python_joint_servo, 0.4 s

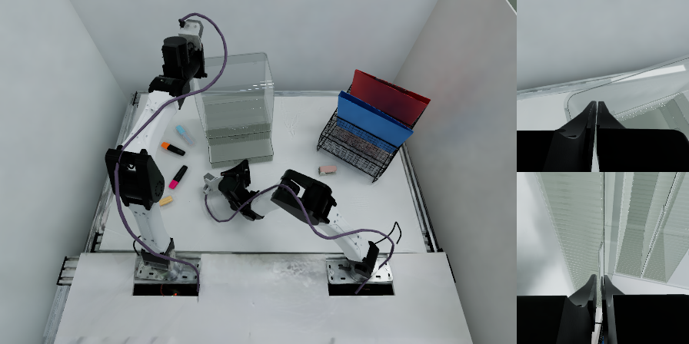R joints 59 136 71 42 52 -72, 369 72 54, 96 14 -25, 24 4 97, 4. L joints -6 111 109 -13 0 0, 579 201 339, 95 -17 -26, -18 -98 0, 0. Camera -166 17 965, 48 0 -88, 0 -100 0
right.servo_j([1.029, 2.374, 1.241, 0.741, 0.910, -1.252])
right.gripper.move(0.004)
left.servo_j([-0.097, 1.929, 1.899, -0.223, 0.003, 0.005])
left.gripper.move(0.000)

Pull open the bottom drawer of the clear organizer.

right.servo_j([1.122, 2.294, 1.104, 0.734, 0.992, -1.164])
right.gripper.move(0.000)
left.servo_j([-0.097, 1.937, 1.893, -0.244, 0.002, 0.007])
